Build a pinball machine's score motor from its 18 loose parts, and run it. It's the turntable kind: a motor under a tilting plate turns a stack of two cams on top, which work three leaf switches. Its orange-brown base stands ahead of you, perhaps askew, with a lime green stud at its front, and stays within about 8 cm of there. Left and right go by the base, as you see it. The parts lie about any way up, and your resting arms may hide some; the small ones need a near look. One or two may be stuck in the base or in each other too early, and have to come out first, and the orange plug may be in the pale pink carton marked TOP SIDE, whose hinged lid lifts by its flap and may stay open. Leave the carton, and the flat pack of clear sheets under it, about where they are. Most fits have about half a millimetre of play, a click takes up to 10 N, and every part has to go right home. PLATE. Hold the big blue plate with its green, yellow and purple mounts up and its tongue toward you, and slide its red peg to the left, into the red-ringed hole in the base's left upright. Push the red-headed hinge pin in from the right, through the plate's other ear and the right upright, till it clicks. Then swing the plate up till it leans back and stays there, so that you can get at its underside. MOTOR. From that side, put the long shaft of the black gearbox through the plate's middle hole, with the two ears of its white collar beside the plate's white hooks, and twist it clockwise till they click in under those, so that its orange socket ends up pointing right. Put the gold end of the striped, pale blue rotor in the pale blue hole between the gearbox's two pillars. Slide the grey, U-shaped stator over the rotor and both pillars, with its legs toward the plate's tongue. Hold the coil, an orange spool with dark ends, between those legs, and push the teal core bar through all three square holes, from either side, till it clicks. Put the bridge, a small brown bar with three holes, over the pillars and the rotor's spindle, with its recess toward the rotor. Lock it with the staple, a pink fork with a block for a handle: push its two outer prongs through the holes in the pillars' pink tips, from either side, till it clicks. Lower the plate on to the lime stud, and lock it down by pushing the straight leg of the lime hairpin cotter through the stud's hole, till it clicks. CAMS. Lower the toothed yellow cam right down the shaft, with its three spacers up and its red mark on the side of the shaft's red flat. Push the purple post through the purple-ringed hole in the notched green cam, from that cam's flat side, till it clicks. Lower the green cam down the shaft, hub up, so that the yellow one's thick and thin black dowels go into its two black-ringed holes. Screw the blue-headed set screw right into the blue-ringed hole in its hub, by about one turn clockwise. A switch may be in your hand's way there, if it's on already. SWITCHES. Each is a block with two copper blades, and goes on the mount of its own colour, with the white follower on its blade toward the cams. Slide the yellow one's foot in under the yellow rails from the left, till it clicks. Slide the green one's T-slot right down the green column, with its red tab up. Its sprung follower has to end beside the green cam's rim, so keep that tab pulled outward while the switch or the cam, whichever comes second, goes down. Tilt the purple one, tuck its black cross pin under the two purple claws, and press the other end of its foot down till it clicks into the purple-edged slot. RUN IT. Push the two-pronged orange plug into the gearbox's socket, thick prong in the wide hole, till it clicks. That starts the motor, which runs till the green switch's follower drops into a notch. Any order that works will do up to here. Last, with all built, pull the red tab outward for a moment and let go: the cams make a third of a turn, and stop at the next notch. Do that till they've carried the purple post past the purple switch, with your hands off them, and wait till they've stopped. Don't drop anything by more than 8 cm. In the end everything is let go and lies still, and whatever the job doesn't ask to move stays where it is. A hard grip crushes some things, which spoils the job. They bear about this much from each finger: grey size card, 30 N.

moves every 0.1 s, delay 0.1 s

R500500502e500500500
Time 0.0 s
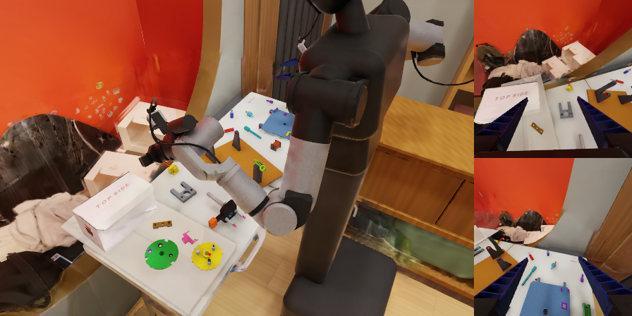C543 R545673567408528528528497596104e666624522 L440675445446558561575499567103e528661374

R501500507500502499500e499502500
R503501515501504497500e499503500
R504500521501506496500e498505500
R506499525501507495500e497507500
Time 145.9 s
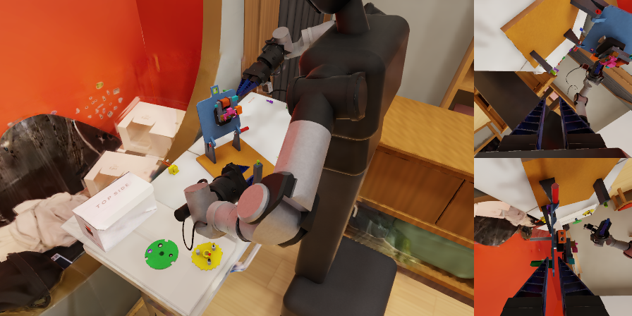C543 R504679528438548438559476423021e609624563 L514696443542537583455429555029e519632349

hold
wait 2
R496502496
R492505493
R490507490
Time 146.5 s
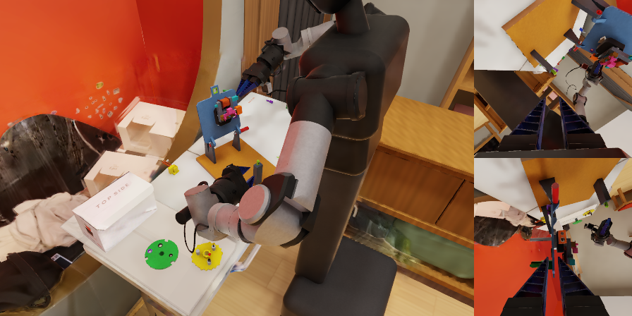C543 R503679527438548438559476423021e608625563 L514696443542536583454430554029e520632349

R489508490
R492506492
R494503495
R497502498
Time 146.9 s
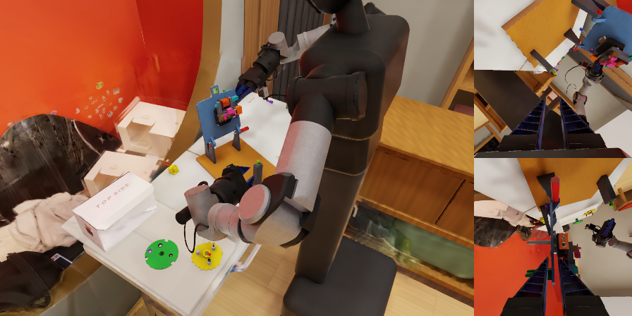C543 R500682524438548438559476423021e605627562 L514696443542536583454429554029e520632349

R498501498
R499501500500501500485
R500500500500500500485
R500500500500500500493
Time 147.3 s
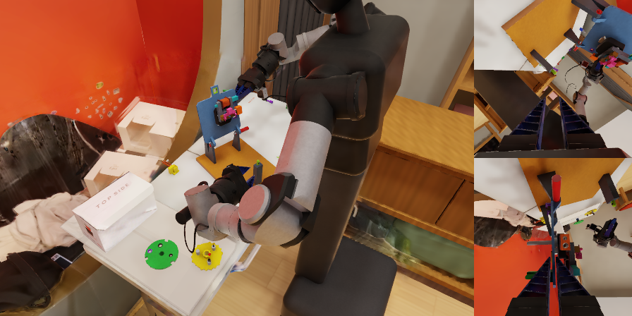C543 R499682523438548438559476423009e605628562 L514696443542536583454429554029e520632349

hold
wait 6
R504498494505500504500
R508496489510500507500
R514495481515499511506
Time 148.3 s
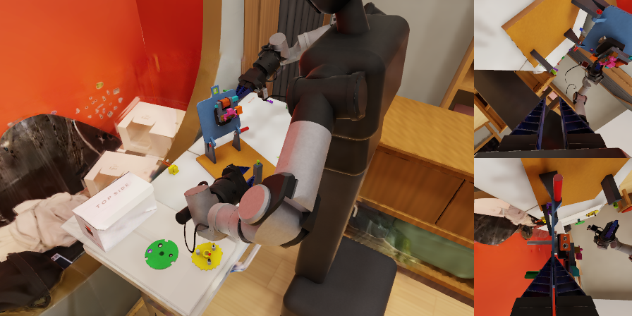C543 R500682522436549441559482421005e607627562 L514696443542536583454429554029e520632349

R518495477519499515500
R520498473520499515500
R520500473519499515500
R520504473519499515500
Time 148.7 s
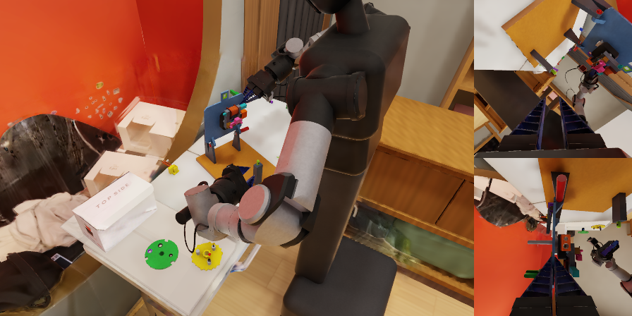C543 R506681514425549455559518421006e617622563 L514696443542536583454429554029e520632349

R520507474519499515500
R520510475519499514500
R519512477519500514500
R517515479519500514500
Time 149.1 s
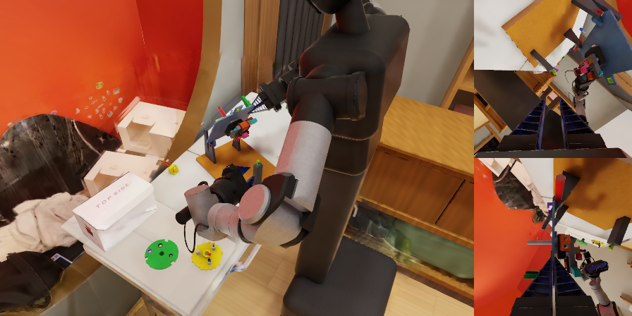C543 R513684504415542468551553432006e618620563 L514696443542536583454429554029e520632349

R516517480519500515500
R514520482519500515500
R513522484519500515500
R511523486519500515500
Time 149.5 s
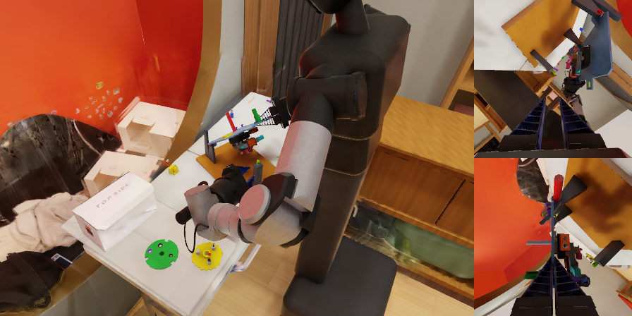C543 R520692497407529478536580453005e620633557 L514696443542536583454429554029e520632349

R509524488519501515500
R508526490520501515500
R507527491520500515500
R504525495518500513500
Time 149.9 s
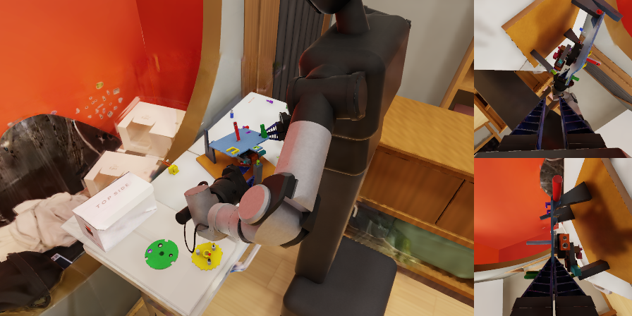C543 R523702492402513485516596479005e621647547 L514696443542536583454429554029e520632349

R503522497515500511500
R501516499511500508500
R500511500508500506500
R500505501504500503500
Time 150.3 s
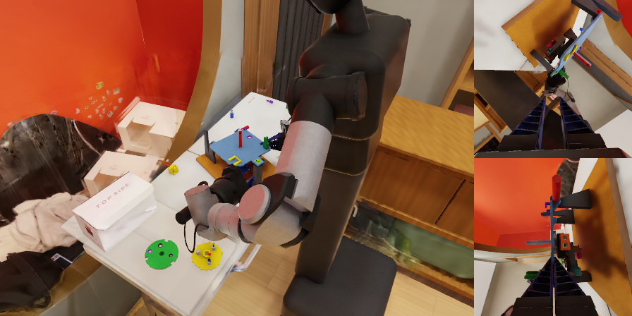C543 R524710490401502486502600498005e618656539 L514696443542536583454429554029e520632349

hold
hold
hold
R499500501500501500516
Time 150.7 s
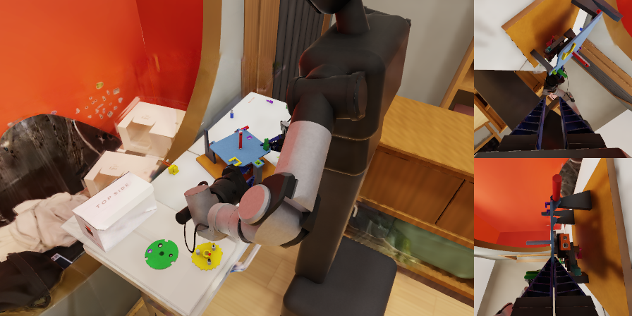C543 R524711490401500485500600500005e617657537 L514696443542536583454429554029e520632349

R499500501500501500516
R499500500500500500510
hold
hold
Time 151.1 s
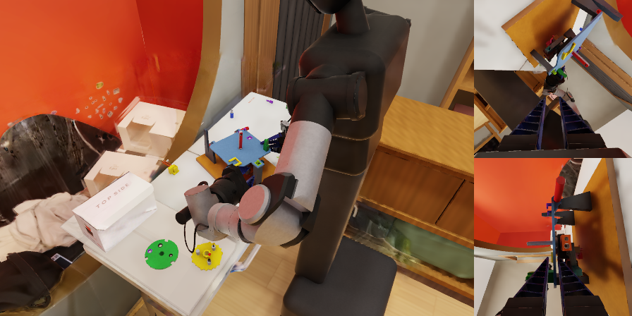C543 R524710491401500486500600500020e618657537 L514696443542536583454429554029e520632349

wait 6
R508500501
R516500502
R526501504502498497500
R531500505504495495500
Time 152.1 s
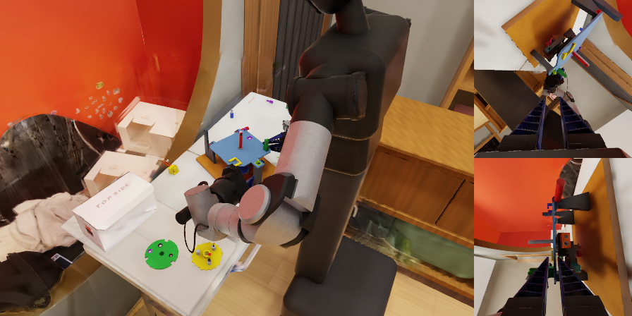C543 R528710491401501485500600501020e619655539 L514696443542536583454429554029e520632349

R526498498508487489517
R518495489510480485517
R511488481507478486510
R511489472505478487500
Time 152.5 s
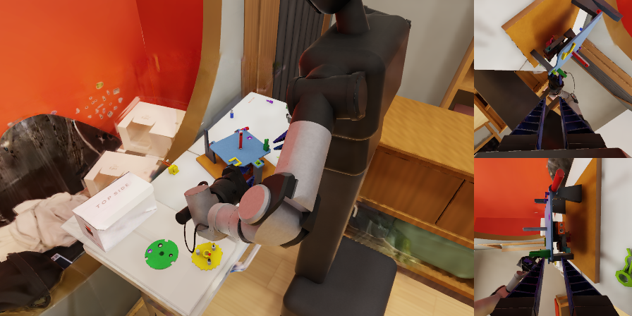C543 R538710489408520466516598514036e622642551 L514696443542536583454429554029e520632349

R514493466505477485500
R517497466506475483500
R517503476509479483500
R510504490507488489500e516499497
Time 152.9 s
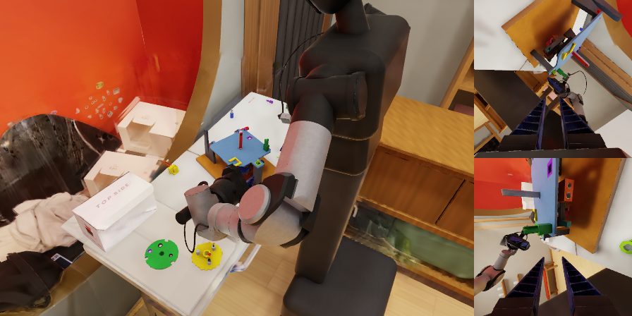C543 R544710476432544441532590531037e618632559 L514696443542536583454429554029e520632349

R510500487504489490500
R508506496507492491500
R501512511514496487500
R503523523521496480500
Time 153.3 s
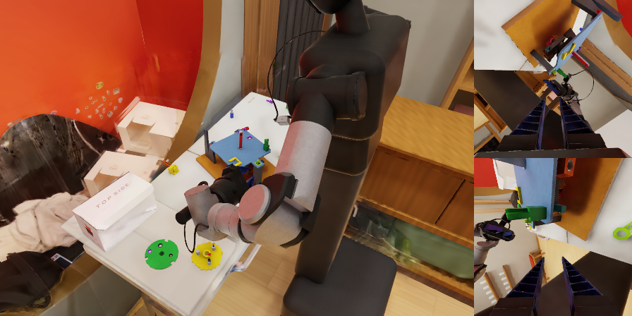C543 R549713473451562438541579546037e623635556 L514696443542536583454429554029e520632349

R492520535524503479500
R485518544524509481500
R486515542523516480500
R488514541522521477500
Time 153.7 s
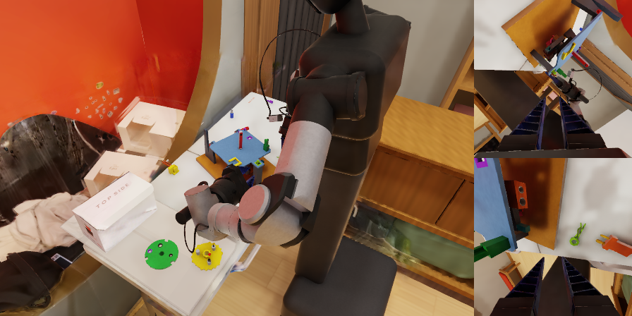C543 R548722488473591467566542562037e614643552 L514696443542536583454429554029e520632349

R499511520515518478500
R509511504510515479500
R514512495505508484500
R510512494502503491500
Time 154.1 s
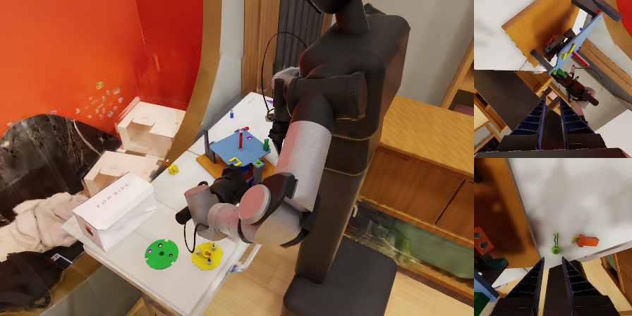C543 R549727495498599490587506548037e598651546 L514696443542536583454429554029e520632349

R506508498500502496500
R503503498
hold
hold
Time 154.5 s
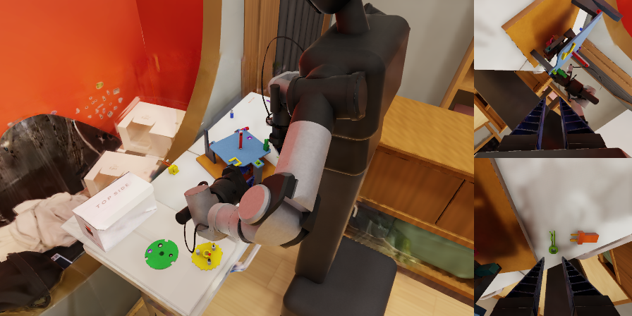C543 R551729494504600491589501546037e595652543 L514696443542536583454429554029e520632349

hold
R501506501
R501511500
R502515500
R502516498
R502513498
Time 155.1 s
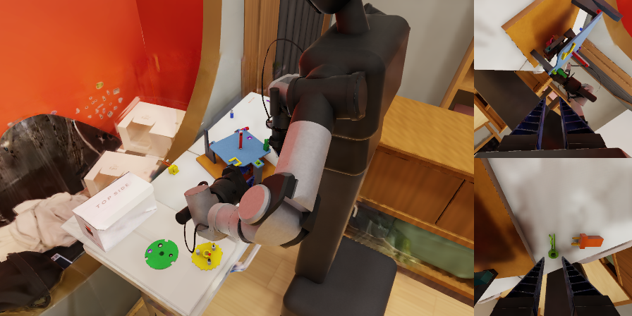C543 R551733494503600491589501546037e595653542 L514696443542536583454429554029e520632349

R502509498
R501505499
R501502499
R500501499500500500462
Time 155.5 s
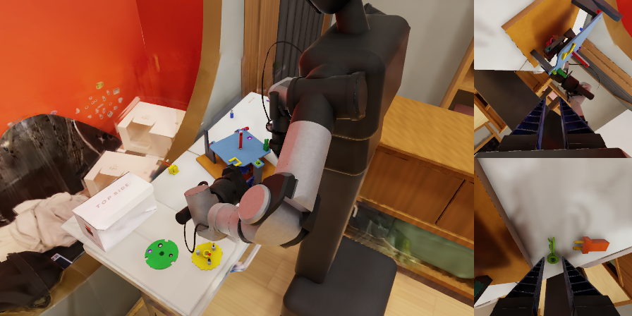C543 R551736494504600491589501546037e596654541 L514696443542536583454429554029e520632349

R500501499500500500462
R501501499500500500477
R501501499500499500479
R501500499500500500479
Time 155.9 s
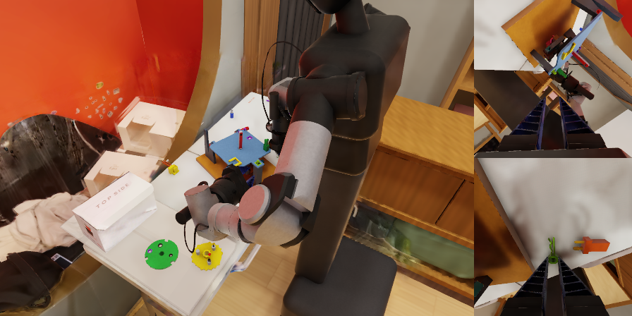C543 R551736494503600491589501546021e596654542 L514696443542536583454429554029e520632349

R501500499500500500479
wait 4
R500491499
R500482499
R496463498500498500490
R494449496499497500490
R490442486498495502490
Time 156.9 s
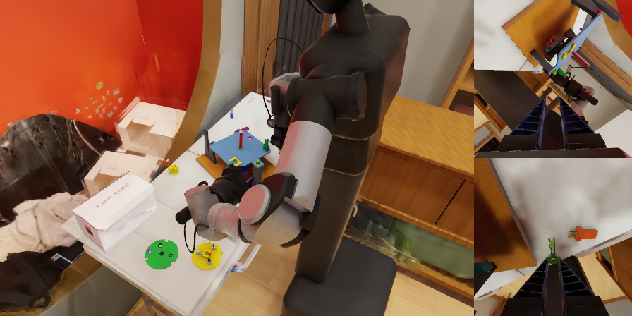C543 R553726492506599490588499547021e593652543 L514696443542536583454429554029e520632349

R491442480499493502490
R485456463498492503490e451484494
R479471452498493503490e444485483
R476491451501494502490
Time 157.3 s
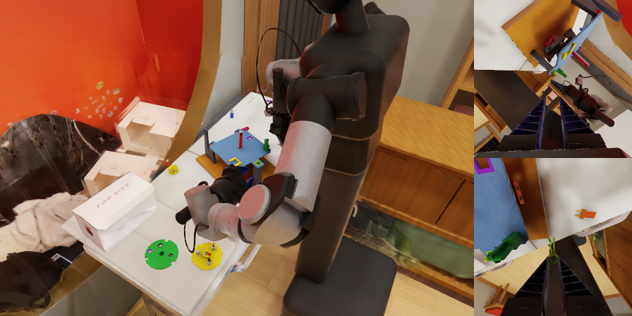C543 R549707479505599487584502555021e579647541 L514696443542536583454429554029e520632349

R472504452502495501490
R471509462502497500490e458487466
R469508470503498500490e460479472
R473505482504499500490
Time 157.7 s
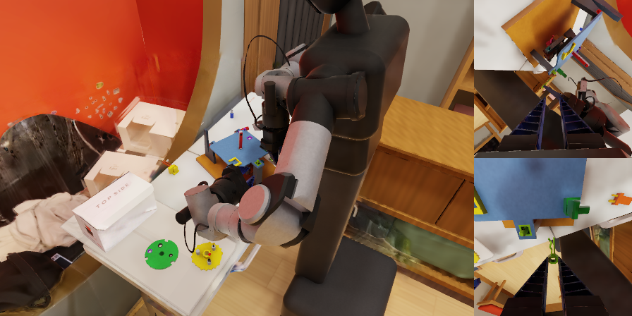C543 R538708461506599489580502560021e561645527 L514696443542536583454429554029e520632349

R480501484
R486500490e483484490
R490499491e484481495
R493499499
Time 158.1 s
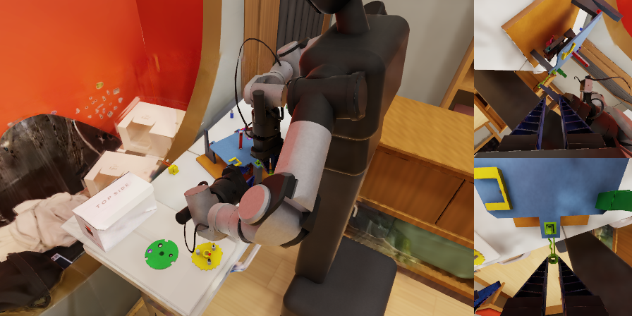C543 R531709454506599491580501561021e553639520 L514696443542536583454429554029e520632349

R497499500
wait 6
R498499502
R496499504
R496499504
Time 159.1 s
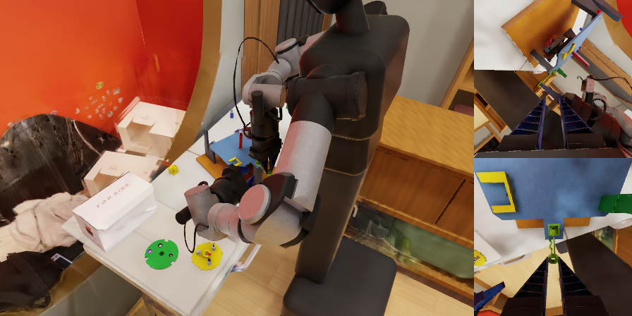C543 R530709454506599491580501561021e551637520 L514696443542536583454429554029e520632349

R496500505e494489504
R496500505e494487504
R496501507
R498501504
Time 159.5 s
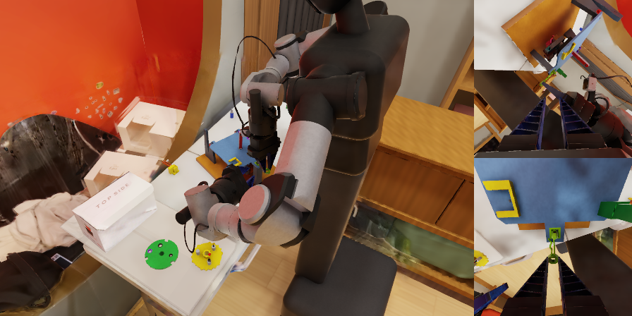C543 R529708455506599491580501561021e549634521 L514696443542536583454429554029e520632349

R498501503
R498501503
R499500503
R499500503
R499500502
hold
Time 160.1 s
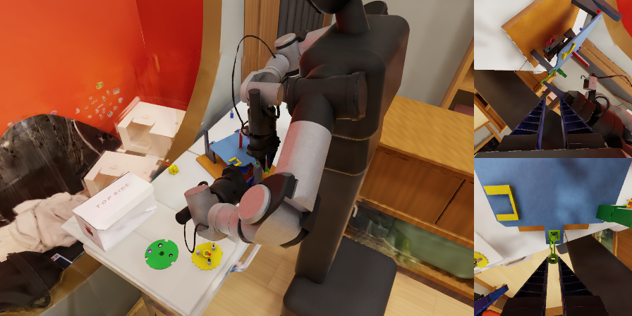C543 R528708456506599491580501560021e549634522 L514696443542536583454429554029e520632349

hold
R498500503
R496500505
R496500504
R497500504
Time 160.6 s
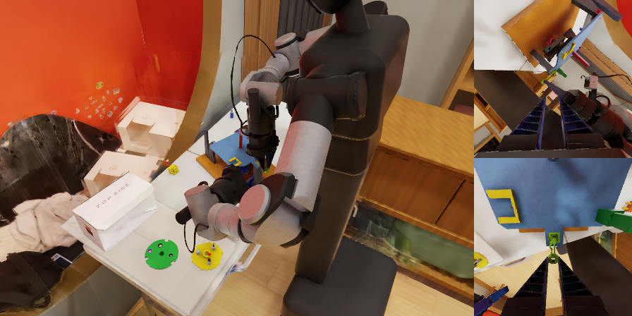C543 R528708457506599491579501561021e549633522 L514696443542536583454429554029e520632349

R496500505
R495500506e496492503
R495500506e496490503
R494501508
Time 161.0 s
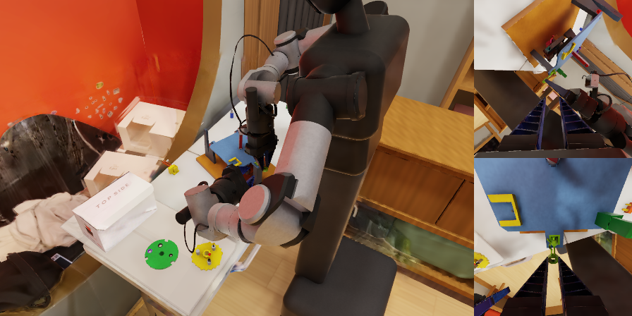C543 R527708458506599491579501561021e549632523 L514696443542536583454429554029e520632349

R496500505
R498500502
hold
hold
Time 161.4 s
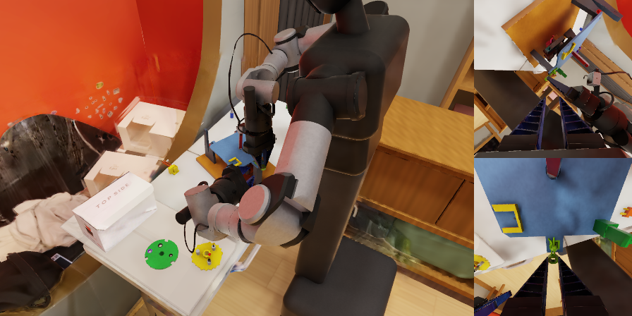C543 R525708460506599491579501561021e549630524 L514696443542536583454429554029e520632349

hold
R500500500501500500514
R500500500501500500513
R500500500500500500511
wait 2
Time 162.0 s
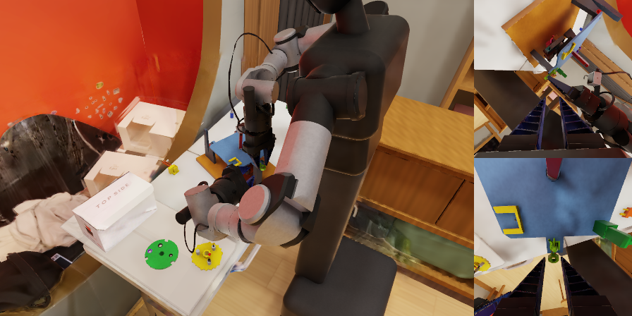C543 R525708460505600492580501560033e548630524 L514696443542536583454429554029e520632349

hold
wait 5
R500493500 L495504490498507507511
R499485501 L490507481497515513511
R491472502489507498500 L484508472496524521506
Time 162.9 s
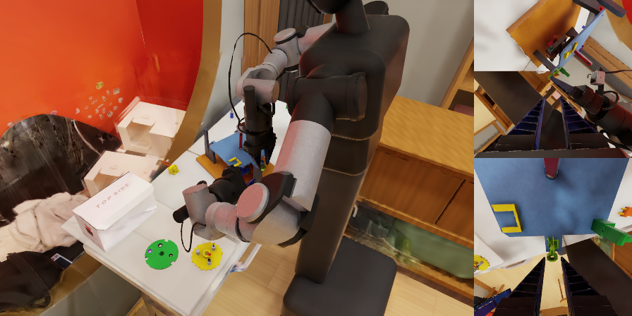C543 R526707460506599492579500561033e549630526 L513697440546540579463428558037e517631350

R487464503479514495500 L483509466495530525500
R490468501473524491500 L481510463495532527500
R499473494470529487500 L483512464496532527500
R503478496470532482500 L481516462495532527500
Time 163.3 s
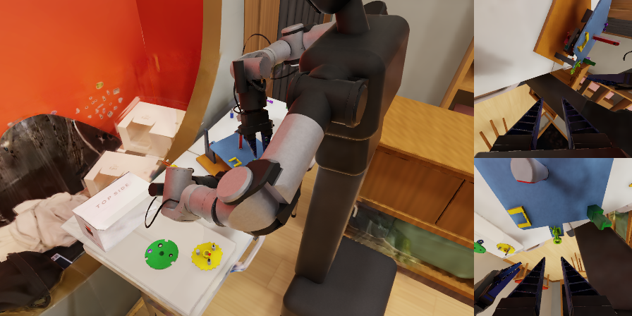C543 R523694460510591460592507538033e558632537 L507702425555564553518429568040e508624353

R504480497472533480500 L477520461493531527500
R503483502474533477500 L472522460492528527500
R503483506475532476500 L469522462492526527500e501487495
R501486512476532475500 L467521461491524527500e505487493
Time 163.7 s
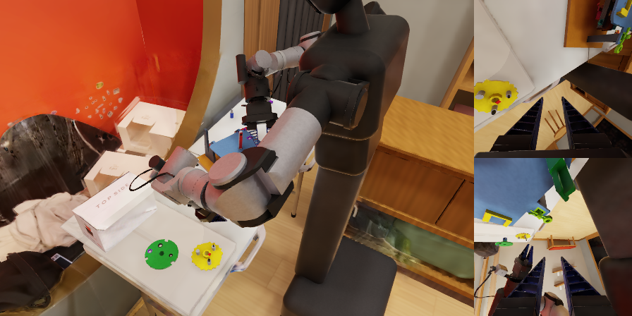C543 R525686459506563423598482493033e578642546 L496712407540589522571454554040e505617353

R502489515476531474500 L467519462492522526500
R502492520476531472500 L472516466493520523500
R503495524476530471500 L480515470493518519500
R504499528476529471500 L489513481496512511500
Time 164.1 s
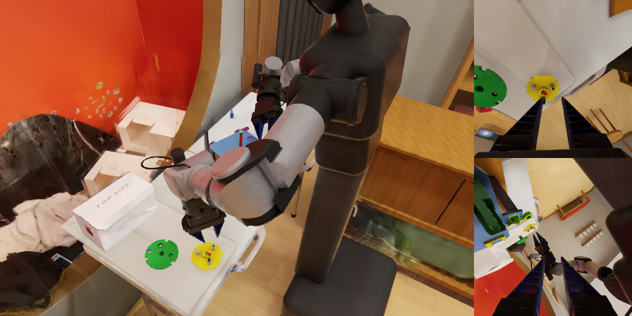C543 R526680465486533407572439467033e600649547 L481720391508600503595491531040e507611350

R505502531476528471500 L497511490498506505500
R508507535476528471500 L498507496499502502500
R510510537475528471500 L501503500
R514514537474527472500
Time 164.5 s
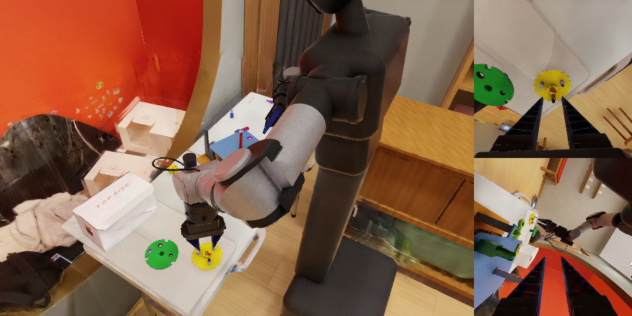C543 R528681478457511411526406476033e622651543 L479724387500600499597500523040e508611349

R515516537474526474500
R517521539474527475500
R519523539473528476500
R511523530475526481500
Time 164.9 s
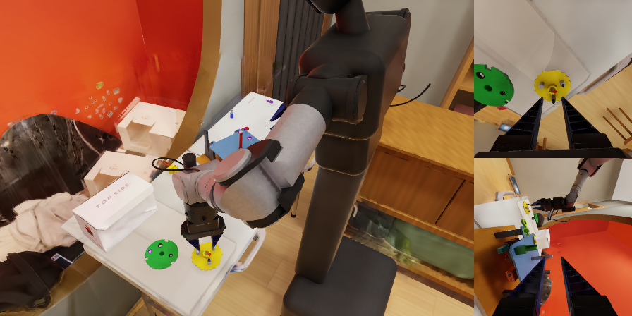C543 R534687494427501432486402514033e640649533 L479724387501600499597500523040e508612349

R502521521478524487500
R491513509485517494500
R486509501491511498500
R489502500496505500500
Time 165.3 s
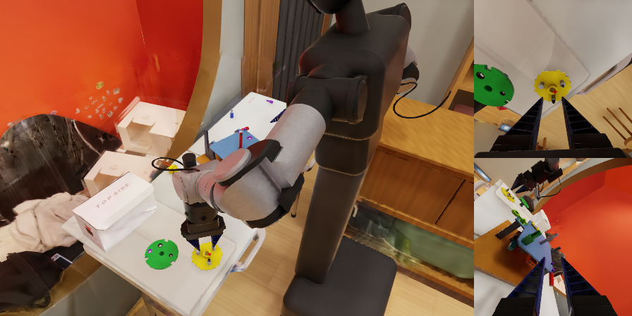C543 R534695501410498456480413545033e648651521 L479724387501600499597500523040e508612349

R497501500
hold
hold
L500506500
L500513500
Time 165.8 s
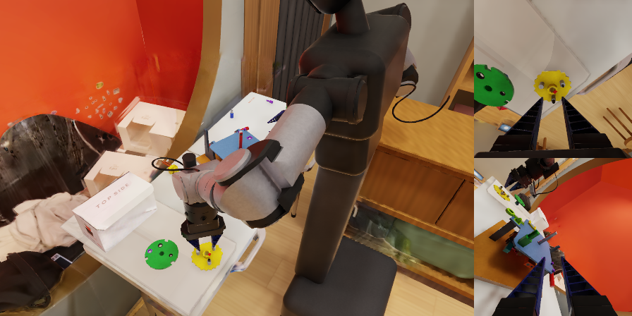C543 R532695500409497458481414547033e647652519 L479724387501600500597500523040e508612349

L500518499
L499519499
L499514499
L499509500
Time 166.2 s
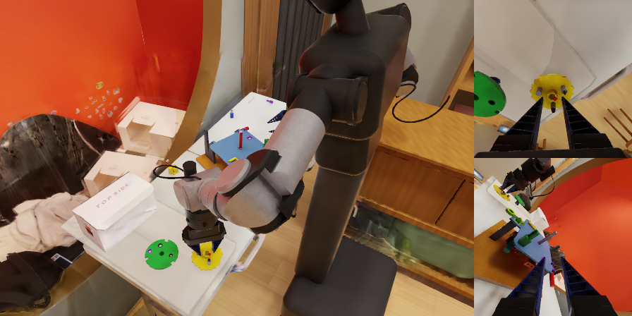C543 R532695500409497458481414547033e647652519 L480731387501600499597499523040e509618350

L499505501
L499502501
L499500500500500501460
L499500500500500501460
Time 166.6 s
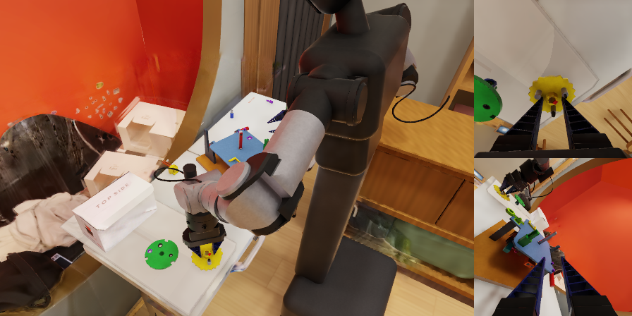C543 R532695500409497458481414547033e647652519 L479733387501600499597499523032e509620350

L500500500500500500475
L500500500500500500476
L500500500500500500476
L500500500500500500476
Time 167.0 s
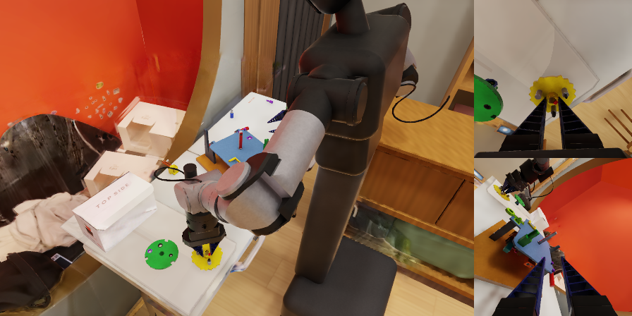C543 R532695500409497458481414547033e647652519 L479733387500600499597500523024e509620350

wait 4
L500491500
L500481501
L504468519500506500490
L510459536499511500490
L513459552501513501490
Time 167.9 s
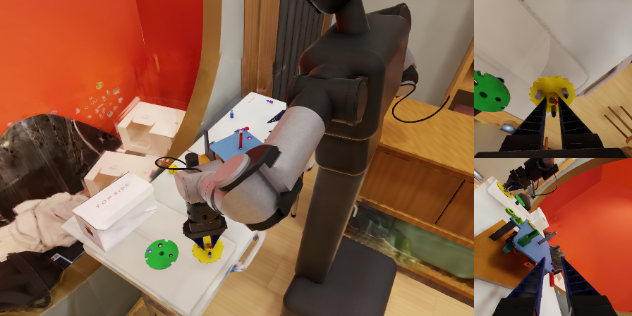C543 R532695500409497458481414547033e647652519 L481723391501600498598499518024e507615350

L513463556502513501490
L515468559504513500490
L516469560505512500490
L517471560505512500490
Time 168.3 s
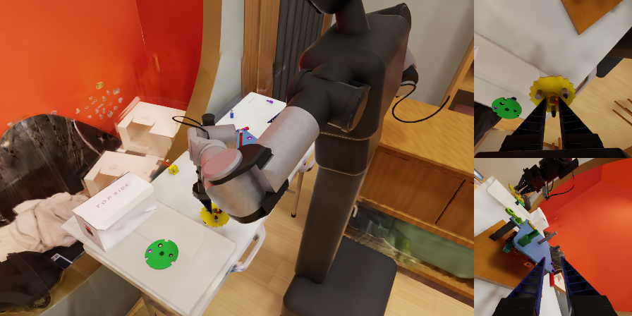C543 R532695500409497458481414547033e647652519 L487709413501600501600499501024e501618357

L516472560504513499490
L516473560503514499490
L515473561503515500490
L515474560502516501490
